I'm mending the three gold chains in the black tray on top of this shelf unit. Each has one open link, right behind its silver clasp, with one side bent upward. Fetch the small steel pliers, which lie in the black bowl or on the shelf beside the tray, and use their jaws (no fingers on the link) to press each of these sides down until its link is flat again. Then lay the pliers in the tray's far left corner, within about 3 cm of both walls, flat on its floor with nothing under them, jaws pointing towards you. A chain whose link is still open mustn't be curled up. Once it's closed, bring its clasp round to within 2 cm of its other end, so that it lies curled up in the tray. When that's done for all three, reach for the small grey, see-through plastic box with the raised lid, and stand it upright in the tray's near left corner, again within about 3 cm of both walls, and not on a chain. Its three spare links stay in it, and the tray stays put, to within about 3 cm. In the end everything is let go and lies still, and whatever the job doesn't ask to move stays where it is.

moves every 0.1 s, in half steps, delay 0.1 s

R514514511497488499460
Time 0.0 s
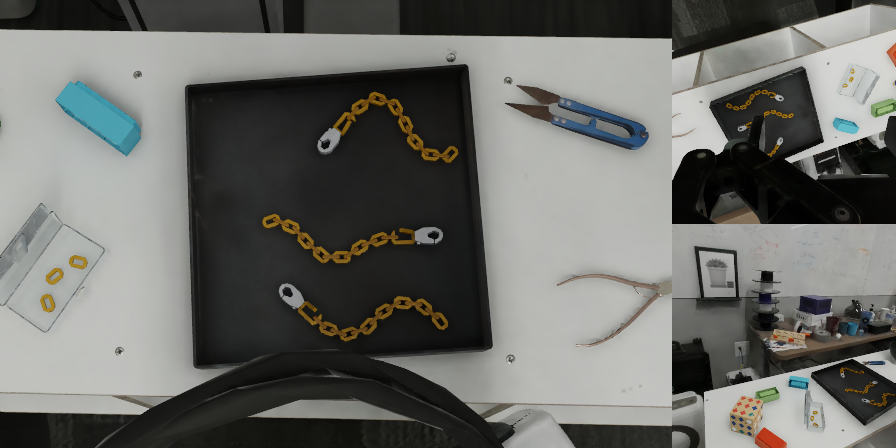C578 R489628246481597515405478523087e502537119

R528526522495476498460
R545542534490462498460
R559550545488452497460
R565556551486446494467
R566556553485444492478
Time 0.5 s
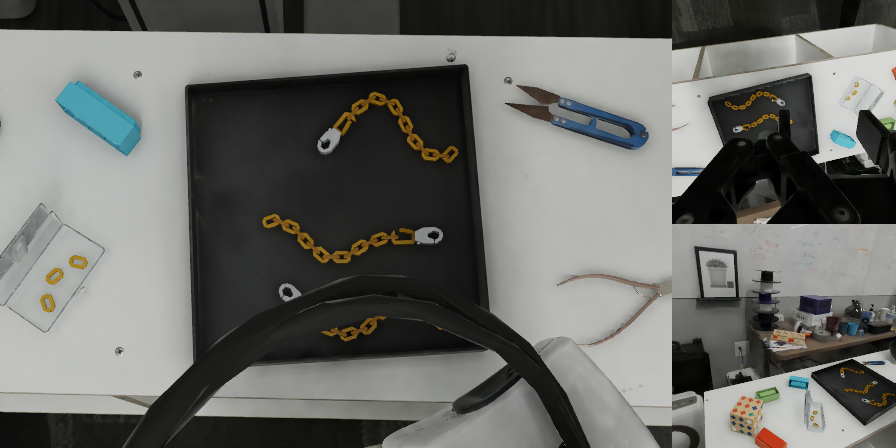C578 R495634248479597509403479507048e503536127

R564556554484442490488
R563554552484442490500
R563552552486442489500
R566552553486442489500
R566552550488442488500
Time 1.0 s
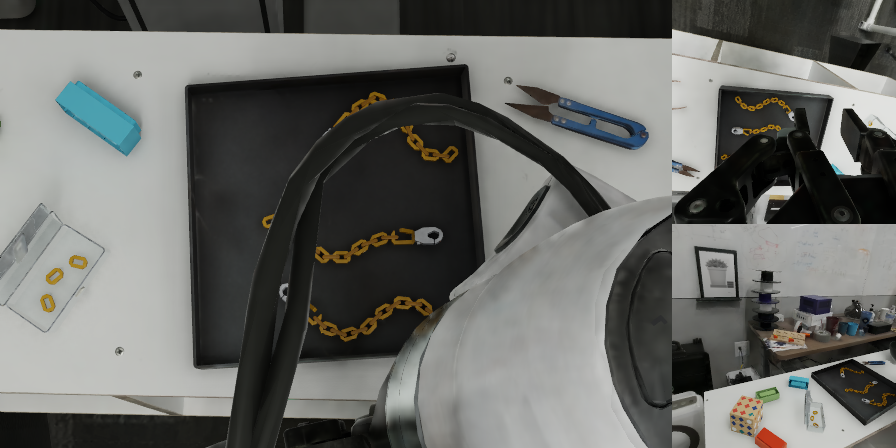C578 R506645256483599496405483475031e504535147

R567550552488442488500
R569550551489442487500
R571550550489442486500
R573550549490444485500
R572552547490444485500
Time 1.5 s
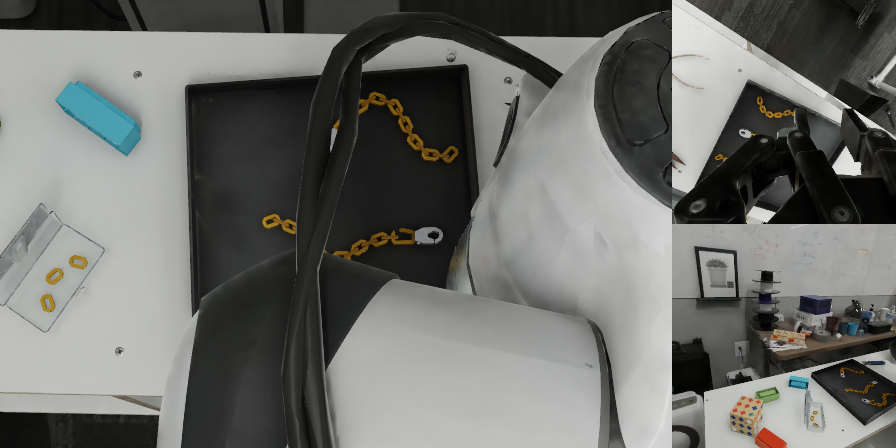C578 R517656264493599487418487444031e505539164

R573552549491444486500
R574552551493444486500
R575552555496444487500
R576552556497444486500
R576552556499442485500
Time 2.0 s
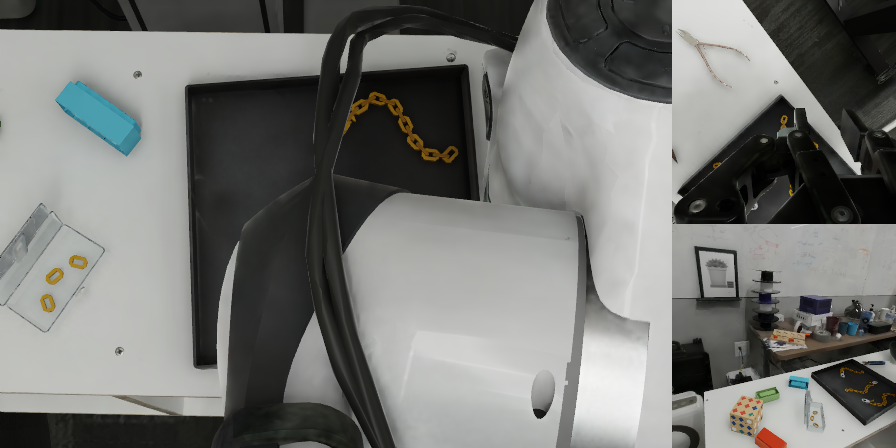C578 R528666270506598483440490420031e505544177

R576552556499442485500
R575554553501442484500
R573554554502444486500
R569554551502444486500
R567554547502444486500
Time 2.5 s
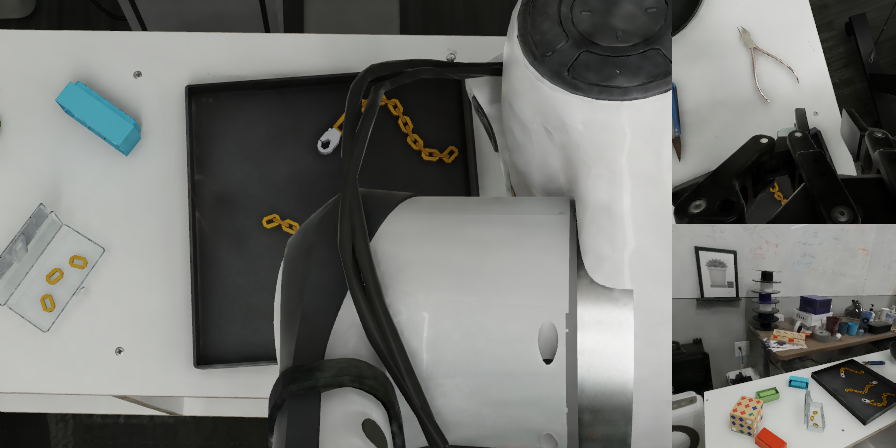C578 R539676278520597488470494405031e506550186

R566560544505444487500
R565568542505446487500
R552558530504458489500
R549564523505460491500
R543564519505460491500
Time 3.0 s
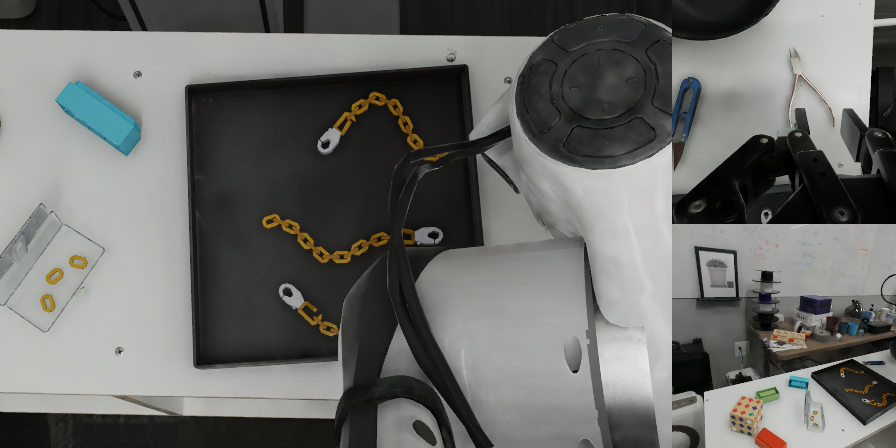C578 R549688284529596498500497400031e509556193

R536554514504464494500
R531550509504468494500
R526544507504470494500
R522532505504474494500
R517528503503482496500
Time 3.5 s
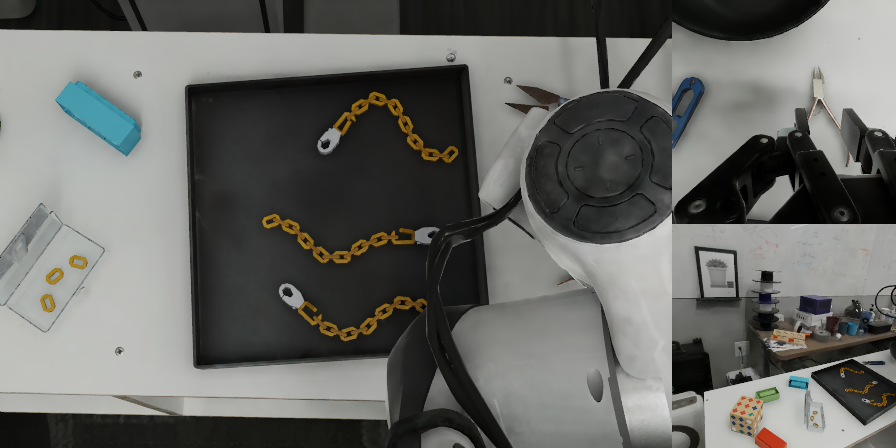C578 R554698287532595506520499402031e511561198

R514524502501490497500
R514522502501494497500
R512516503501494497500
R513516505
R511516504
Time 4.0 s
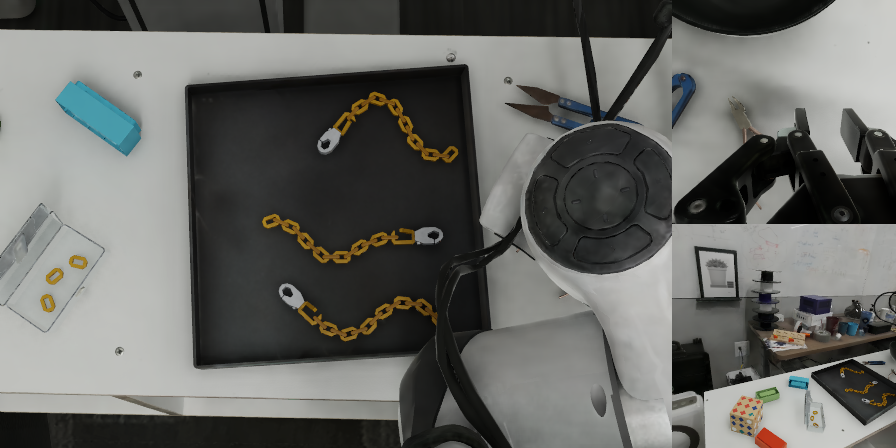C578 R555703286533594507524499403031e511563200

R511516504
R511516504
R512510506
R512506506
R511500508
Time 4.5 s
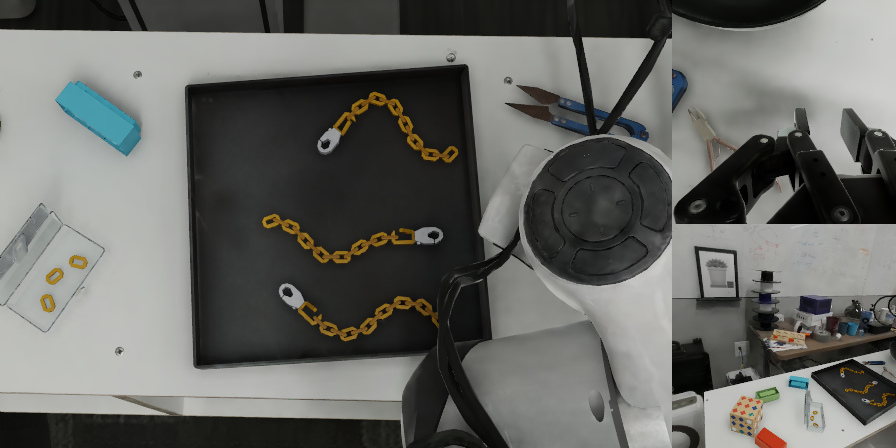C578 R555706286532594507525499403031e512565201

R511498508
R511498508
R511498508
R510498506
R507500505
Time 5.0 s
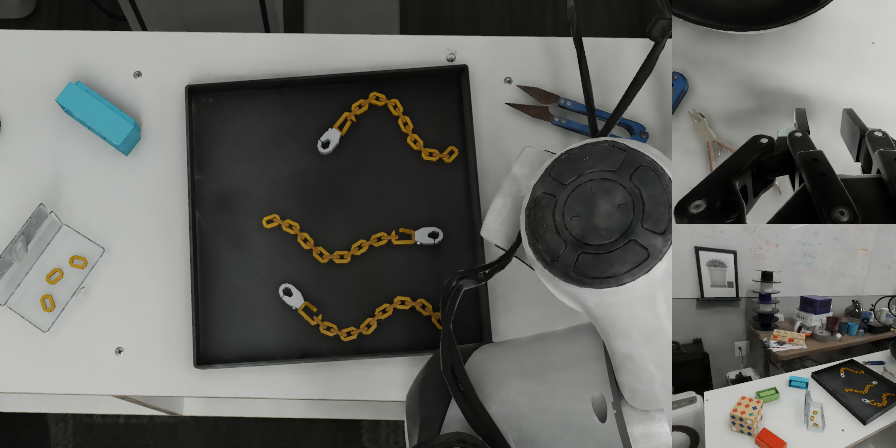C578 R556706286533594508526499403031e512565201

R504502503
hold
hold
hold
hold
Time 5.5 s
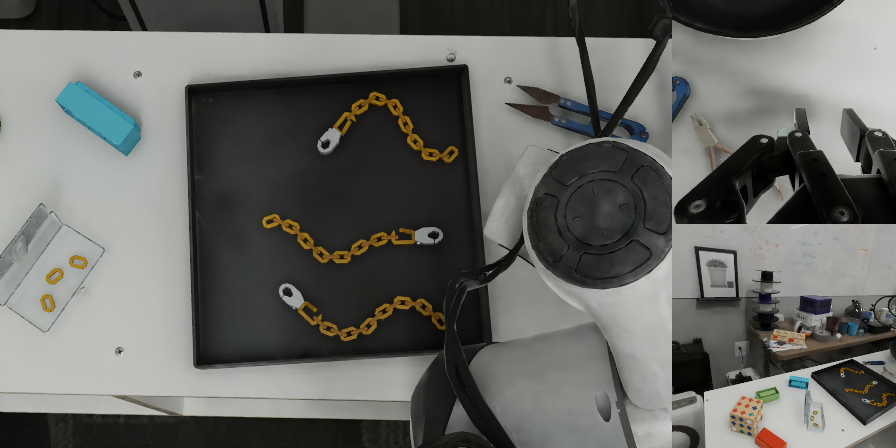C578 R557706287533594508526499404031e512565201

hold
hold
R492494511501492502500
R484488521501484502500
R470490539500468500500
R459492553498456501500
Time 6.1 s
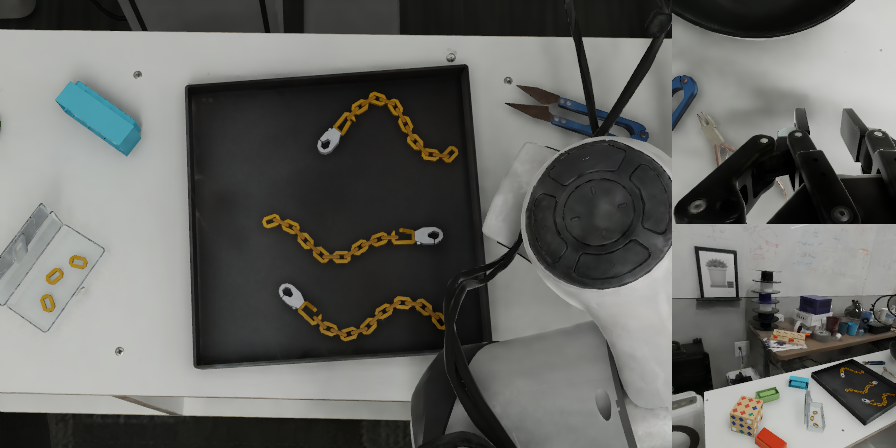C578 R556705289533594511529500404031e512566201

R454496560498450501500
R457500559498450501500
R467504547498458501500
R473506540498462501500
R476506534498466501500
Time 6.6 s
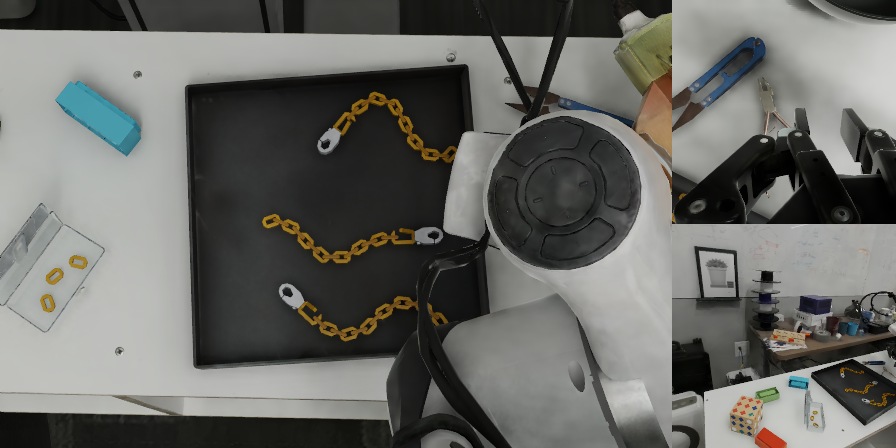C578 R549704298530594519553500415031e513567202

R479504530498470501500
R482502527498474501500
R483502524498476501500
R486502518498482501500
R487506515499486503500
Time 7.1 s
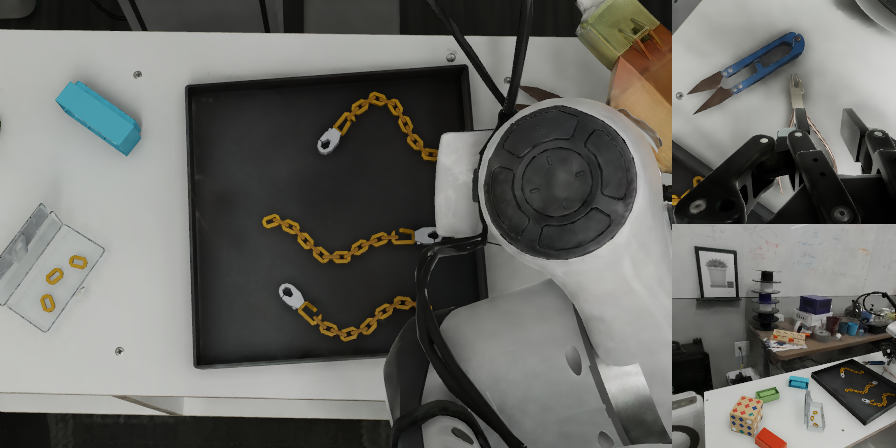C578 R546704303527594523565500424031e515569203

R486510513499488503500
R485512514498488501500
R486510513498490501500
R487508511498492501500
R490504507498492501500
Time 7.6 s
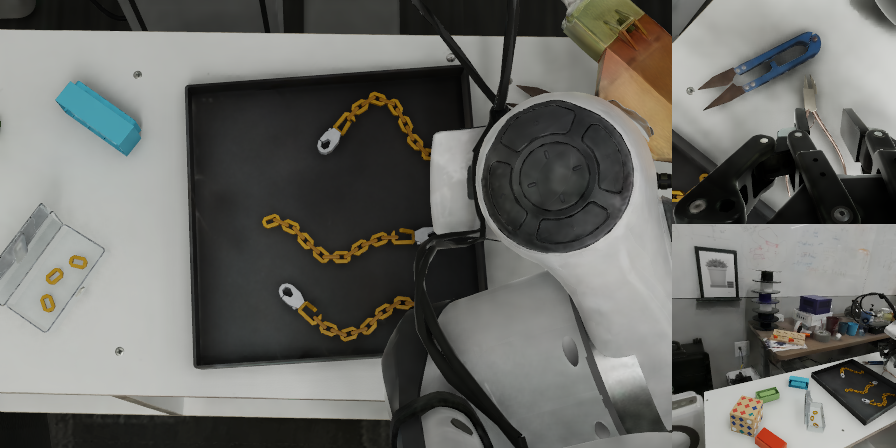C578 R545706305526594524569500427031e516570204

R493502503498494501500
R495502503498494501500
R496502500
R496502500
hold
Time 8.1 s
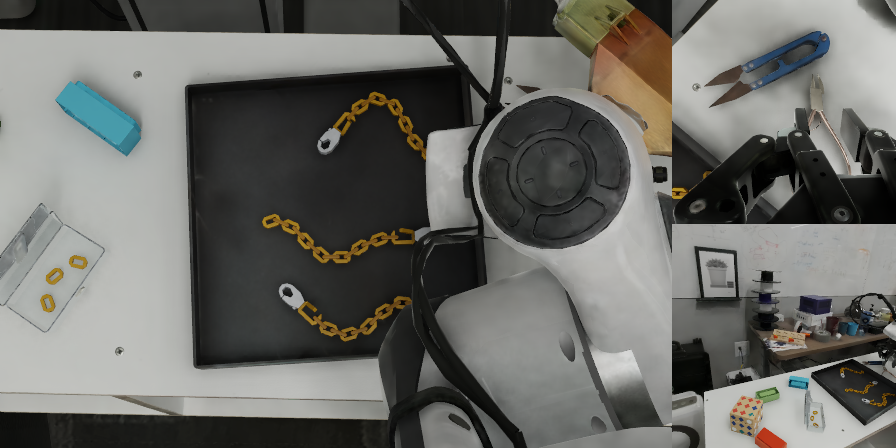C578 R544706306525594525571500429031e516571204

hold
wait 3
R503504501
R504510505498498501500
R504512505
R507516505498496501500
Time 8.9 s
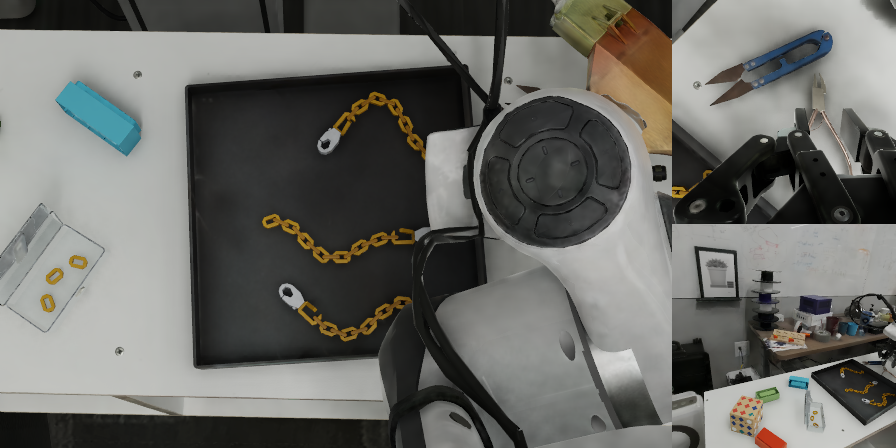C578 R544707306524594525572500430031e517571205

R507518505500494500500
R504516505
R503516505
R502516508501496502500
R502516508
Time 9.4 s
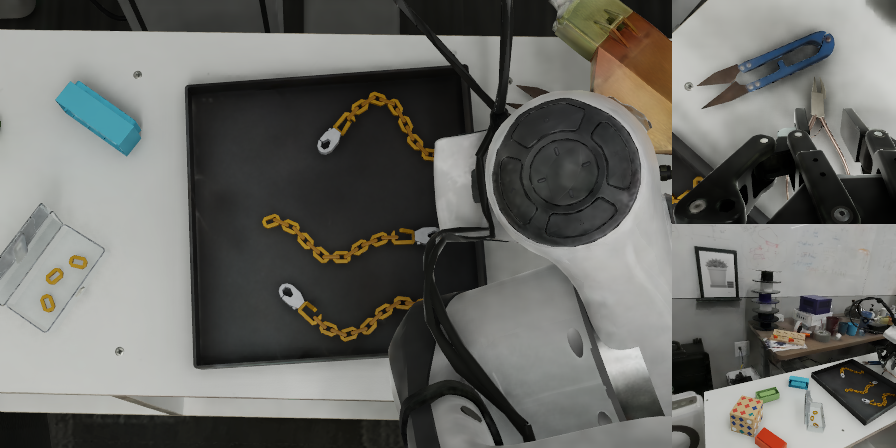C578 R545709306524594524573499432031e518573206

R501516506
R500516504
R498514505
R498512505
R498510505
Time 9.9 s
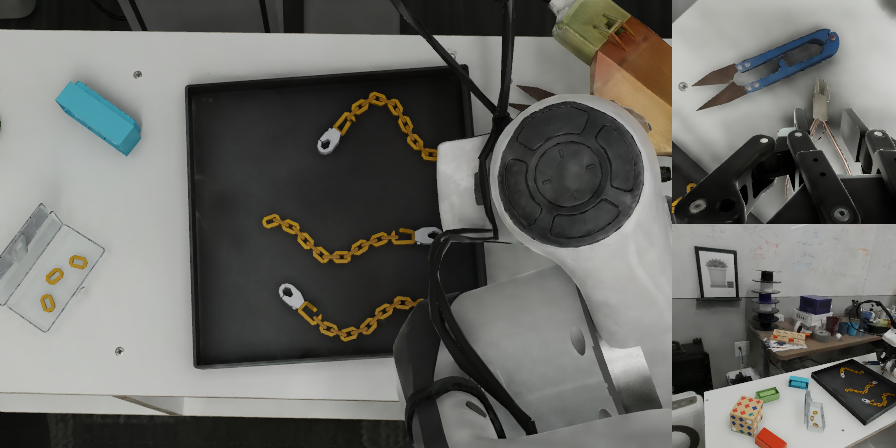C578 R545712306523594524574499433031e519575207

R500508504
R500500500500500500500
hold
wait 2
R500500500502500499468
R500498500502500499468
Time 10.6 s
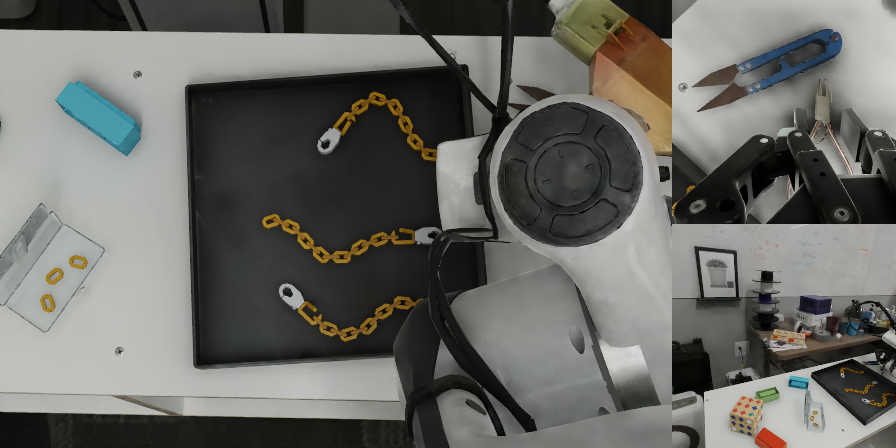C578 R545713307523594524574499433030e519576207

R500498500502500499471
R501500497502500499482
R500492496502500499486
R499484494502500499486
R501474493502500499487
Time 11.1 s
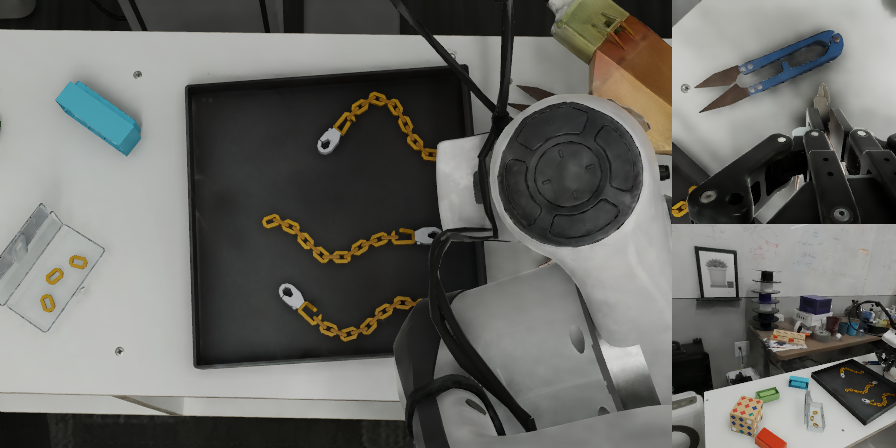C578 R545712307523594525574500433013e519575207

R501464493
R500436491
R501410488
R494380483
R486360476496502500490
R478386473495518503490
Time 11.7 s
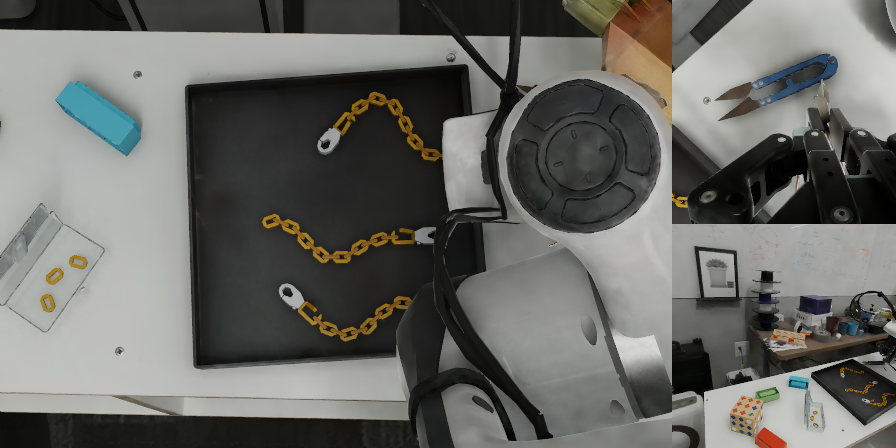C578 R546702310524593527574501433013e519571204

R474420470494534505490
R467458469492548506490
R464482471492556506490
R463492478494558505490
R467490487495560504490
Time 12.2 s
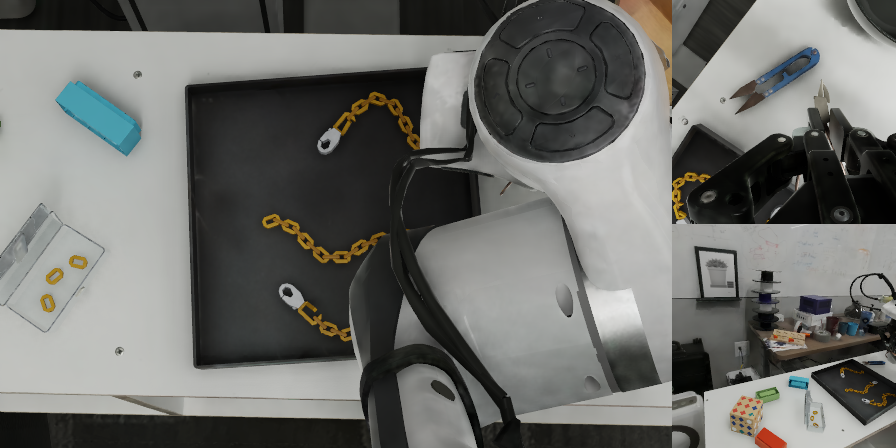C578 R542691307526595519559500419013e515563199

R471488492497560504490
R473488495497560504490
R474492497497560504490
R473496500497560504490
R474498501497558504490
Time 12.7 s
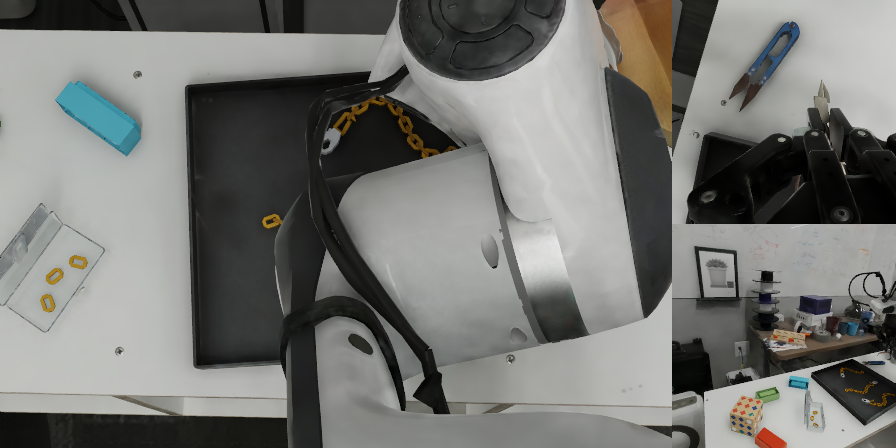C578 R536690305528596508528500404013e510564200

R477500502499552503490
R481498502499546503490
R481498502499544503490
R480496501499542503490
R480496501499542503490
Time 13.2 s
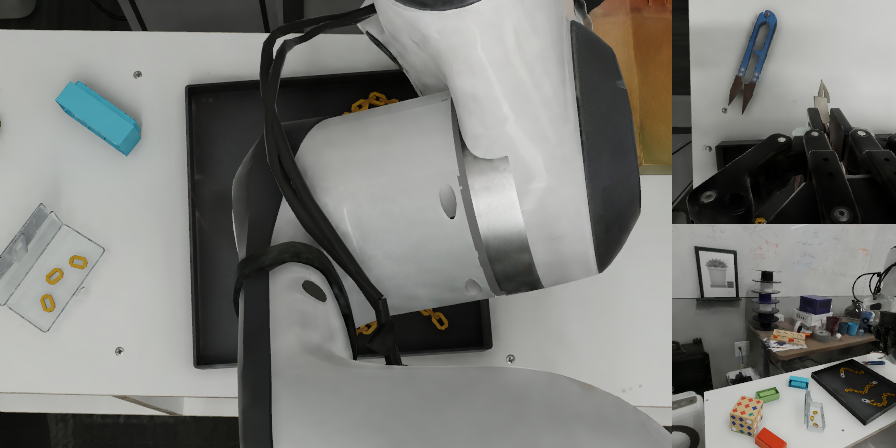C578 R532690305527596500500500400013e507566202

R485496501498532501490
R490496503498520501490
R495496503497512499490
R496496502497508499490
R496496502497508499490
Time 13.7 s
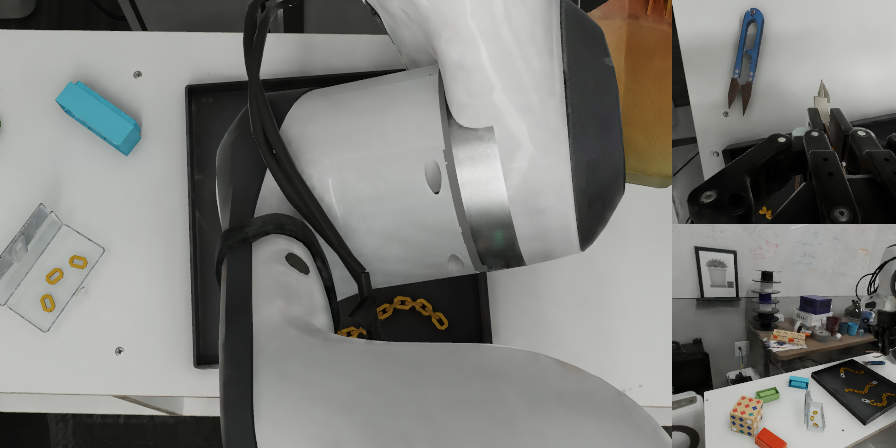C578 R530690305525597497487500401013e506567203

R496496500500508500490
R496496502
R496496502
R499498498
hold
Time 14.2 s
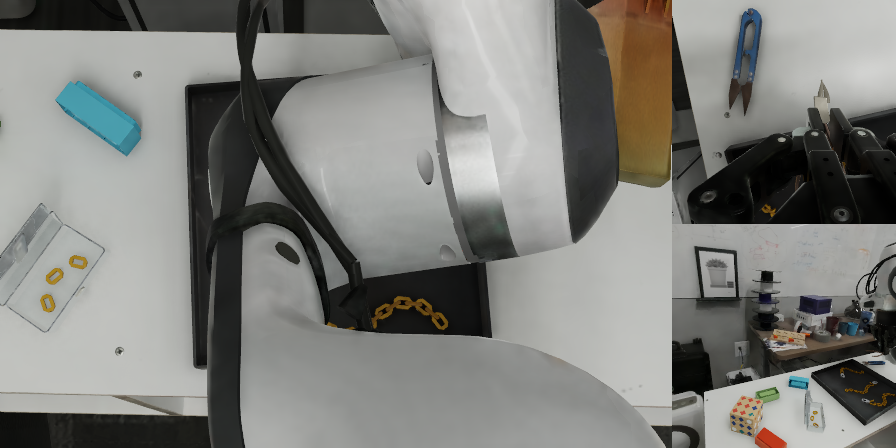C578 R530689305525597496483500401013e505567204

hold
R492500497498516501490
R483500497499532503490
R475500499500544504490
R470500503502548504490
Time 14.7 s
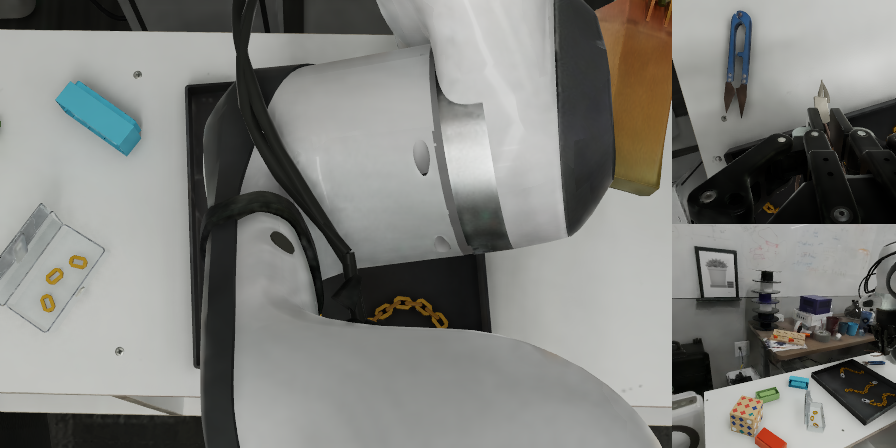C578 R529689304524597493474499403013e505568204

R470502503504552503490
R472502502504552503490
R474502501504554503490
R474502501504554503490
R476502501504554503490
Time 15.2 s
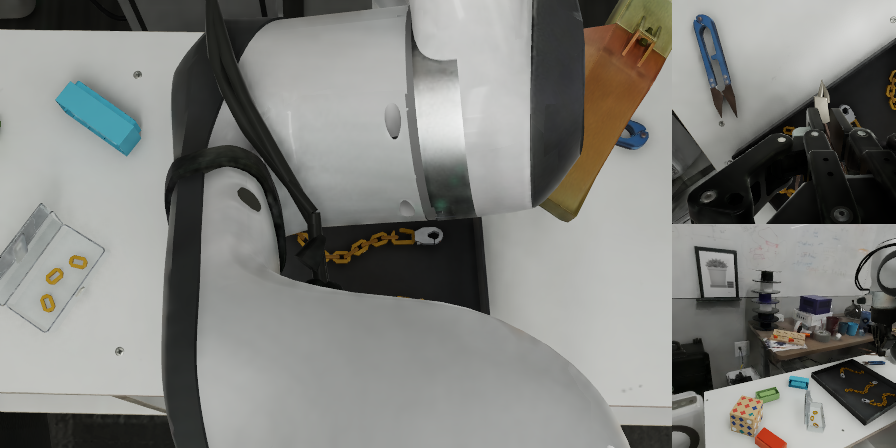C578 R522689304518598488444500417013e503569205

R476502501504554503490
R476500501504554503490
R476500501503554501490
R476500501503554501490
R475500499503556501490
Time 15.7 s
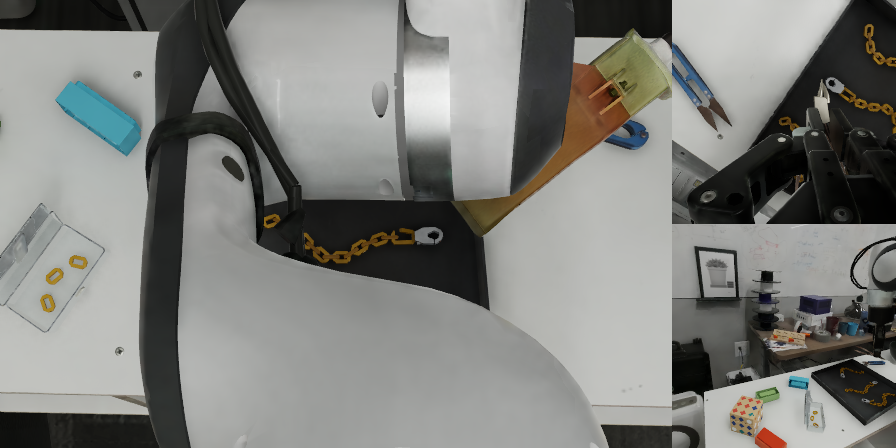C578 R517689304511598485419500442013e501570206

R476502501503556501490
R478504500504556500490
R482506500504554500490
R484508499504554500490
R487532500504548500490
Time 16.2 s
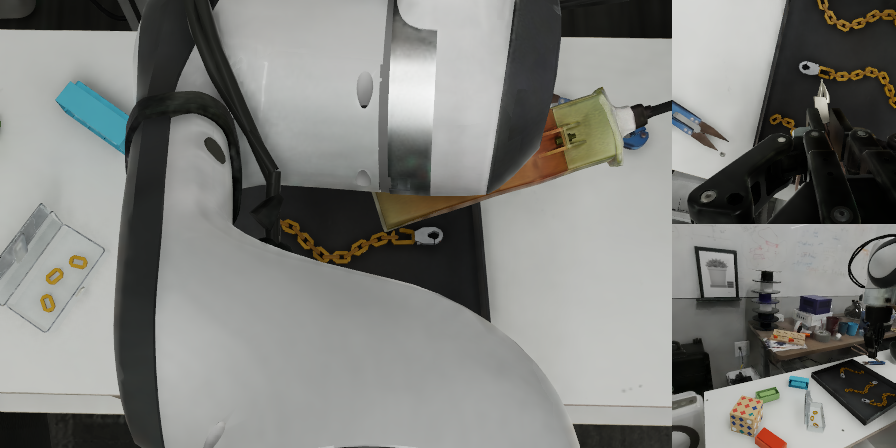C578 R511690304504599484404499473013e500571206

R487552502504542500490
R492554502504530498490
R498558501504522498490
R503552501505514497490
R505544502505512497490
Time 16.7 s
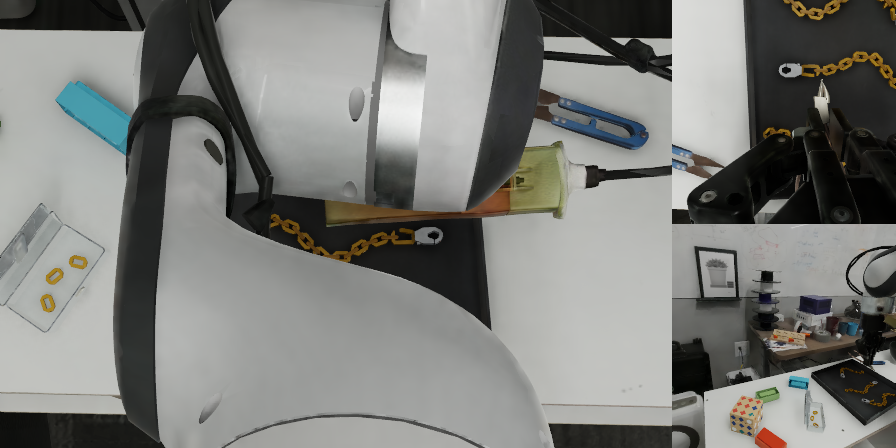C578 R508697304500599484400499495013e499574208

R507536501504508498490
R507530501504508498490
R507520501504504498490
R507518501504504498490
R506518499504504500490
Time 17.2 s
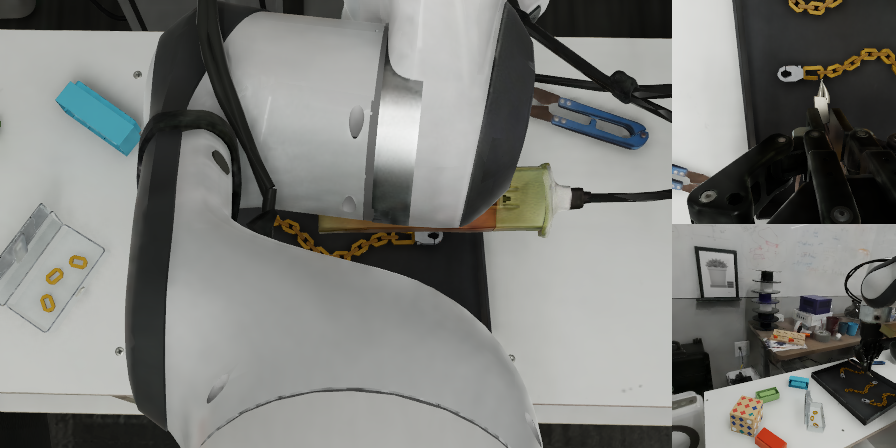C578 R508703304500599485400500500013e499577210

R506520499504504500490
R505522497504506498490
R507518497
R505512497
R505508497
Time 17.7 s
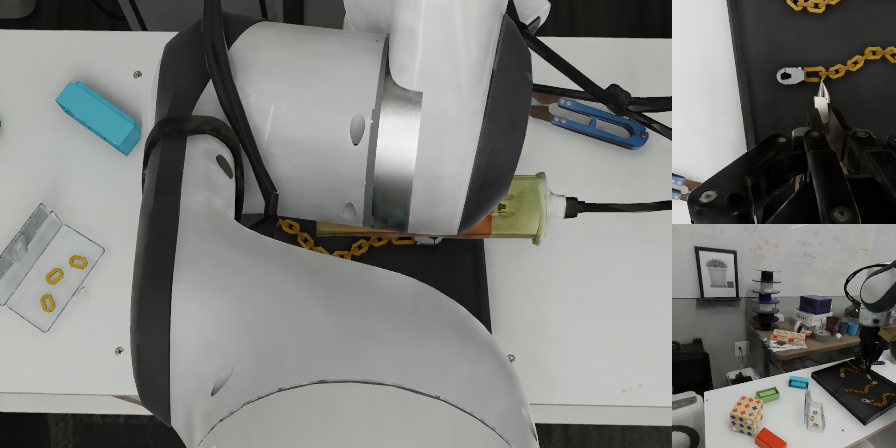C578 R508706304499599485400500502013e498578211

R506504499
R505504497
R504502494
R502502495
R500498496
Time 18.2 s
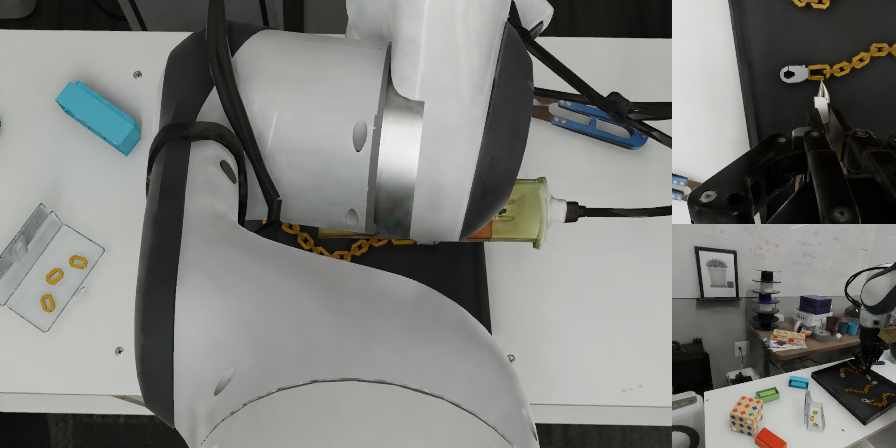C578 R509707304500599486400500503013e498578211

R500496496
R498494496
R499494498
R499494498
R501494497
R501496497
R501498497
hold
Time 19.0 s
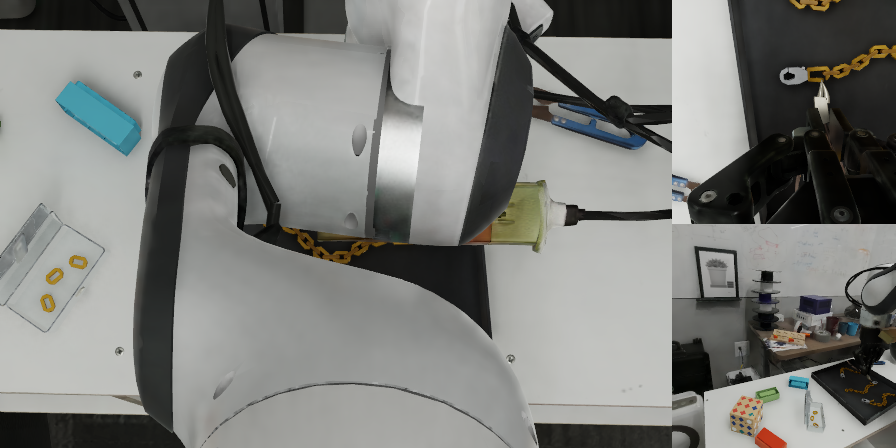C578 R509706304500599487400500503013e498578211

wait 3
R502506499
R503512496
R503510496
R504510500
R504506503
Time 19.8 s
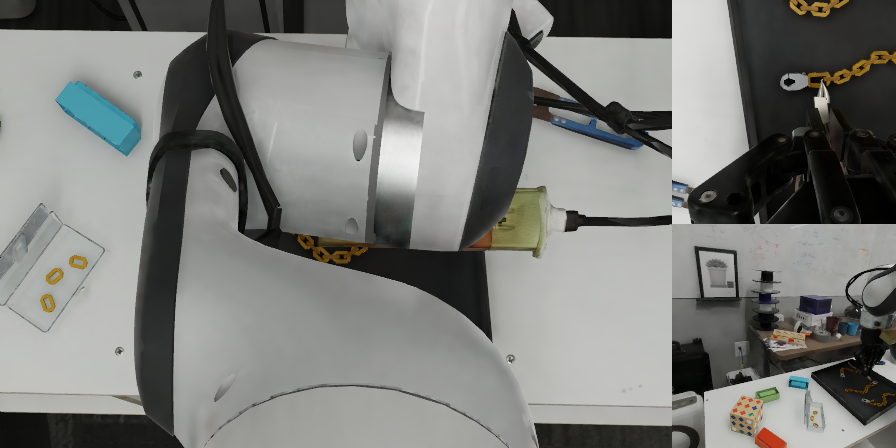C578 R509707302500599486400500503013e498578210

R503504505
R503504505
R503504505
R503504505
R504504503
R504504503
R503506501
R503506501
R503504501
R501504502
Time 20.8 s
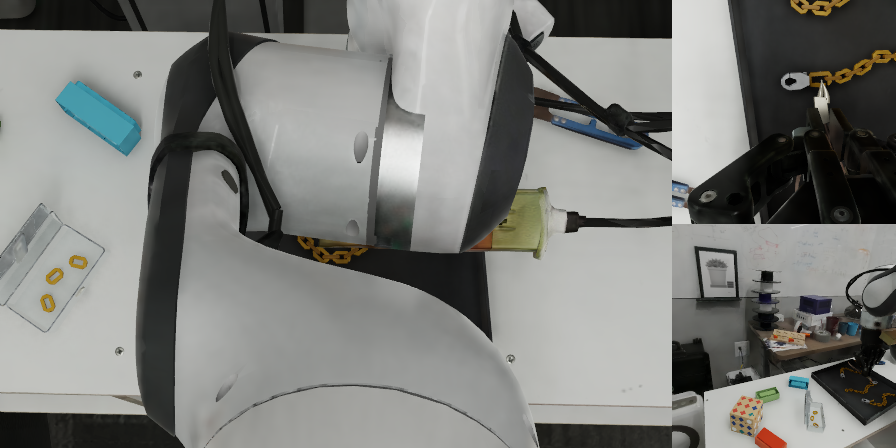C578 R509707303500599486400500504013e499578210

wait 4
R499504503
R499508503
R499506503
R499506503
R499502503
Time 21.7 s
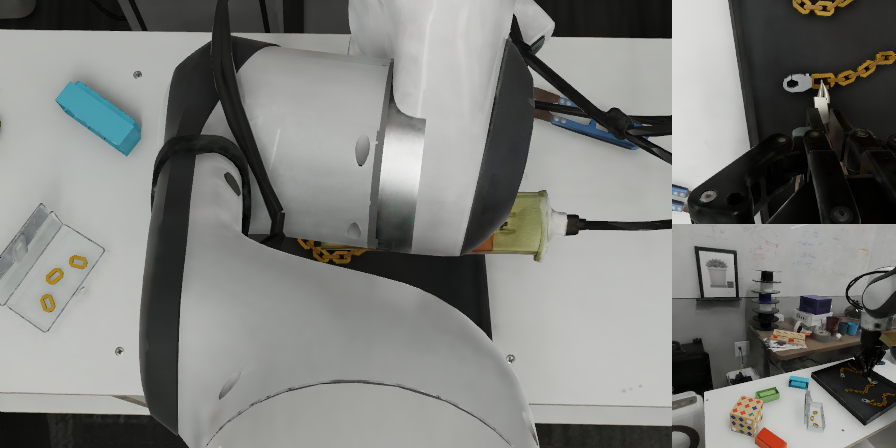C578 R510708302500599486400501504013e499578211

R497500504
R497500504
R497500504
R497500504
R497500504
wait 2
R498506501
R498510501
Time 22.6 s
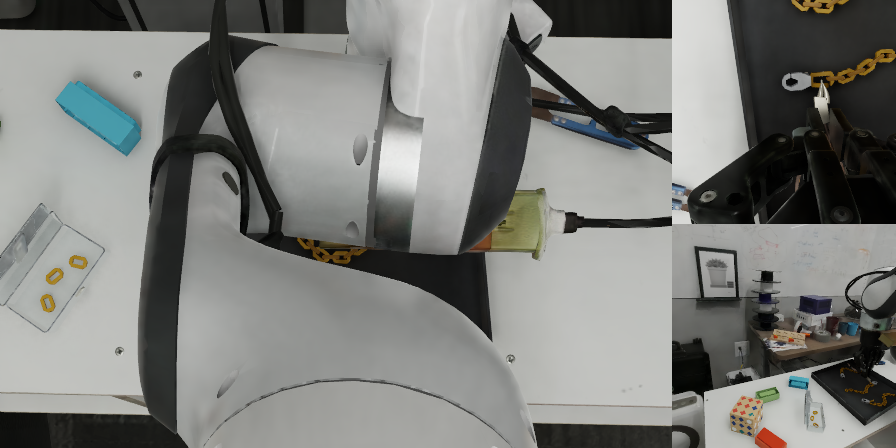C578 R509709303500599487400501503013e499579211

R500508500
R500506500
hold
hold
hold
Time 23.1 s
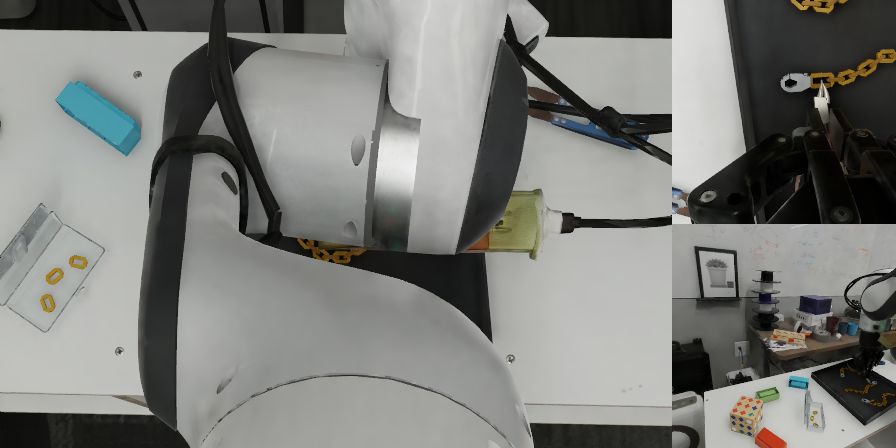C578 R509710303500599486400501503013e498579211

R500504500
R500506500
R500506500
R500506500
R500504500
R500504500
R500504500
R500504500
R500504500
R500504500
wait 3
R501498497
R500492496
R500484496
R500478496
R501460497
R501444497
R501444497499526498490
R501450493499554494490
R500460487497590490490
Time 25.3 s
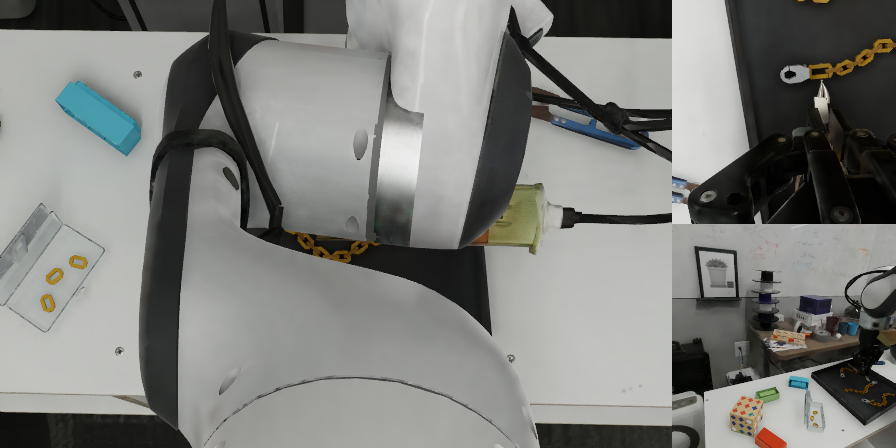C578 R509708305500599488400501508013e498579211

R498468483496612487490
R492472479496626487490
R489474481495632485490
R487478482495636485490
R489482481495638485490
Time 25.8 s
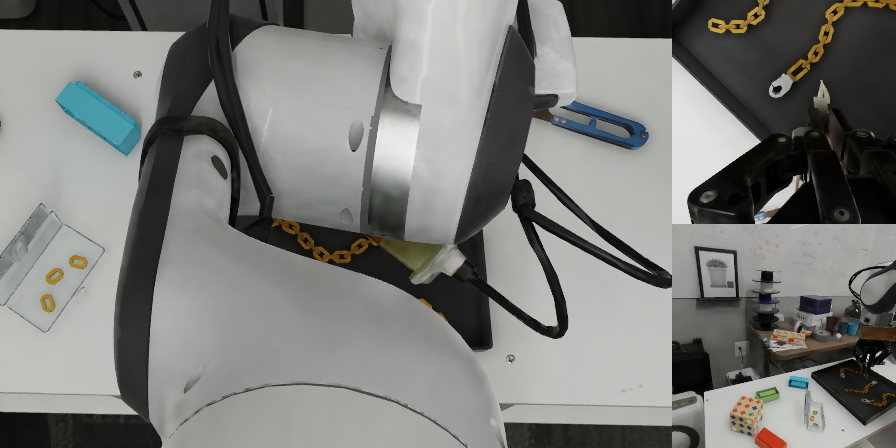C578 R510705305501599489429508570013e495578210

R489482483496638487490
R493482486497638486490
R491480486496626487490
R491480486497614488490
R479480503502590499490
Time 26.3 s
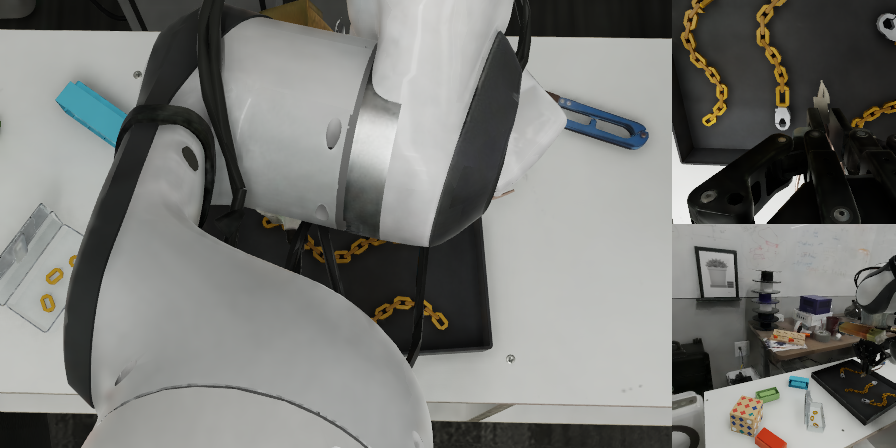C578 R511706304501599488504512599013e489579210

R472480520511570508490
R466480534515558513490
R468480540520550513490
R473480531517540512490
R473484527516536510490
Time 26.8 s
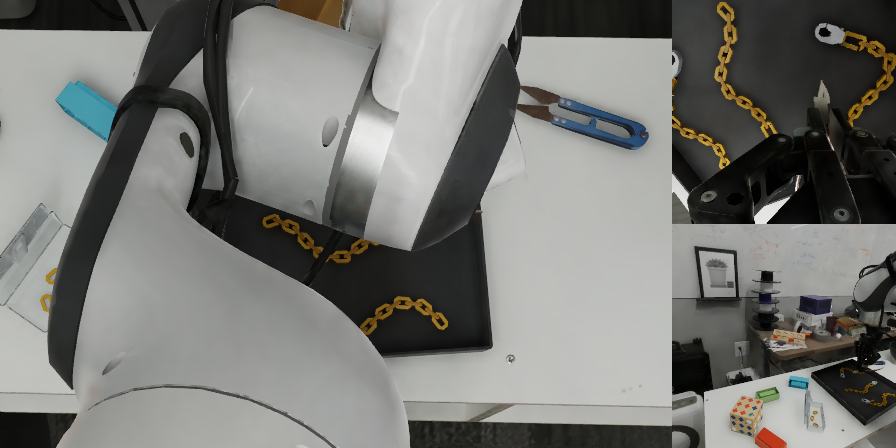C578 R507705309495600496542506591013e487580210

R472486520514532511490
R471486514513530509490
R473486509511526508490
R476490501506526508490
R479496497503526507490
